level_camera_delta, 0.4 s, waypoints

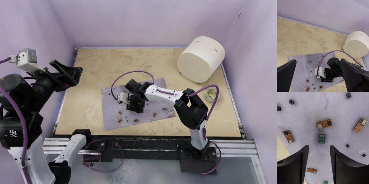R -31 876 369, -35 94 0, 5 2 100, 40. L -266 445 338, 20 16 97, 89 -44 -11, 87. Camera 915, -3 87 48, 100 3 0

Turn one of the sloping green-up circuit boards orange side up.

R498515506502504499499 L500500500
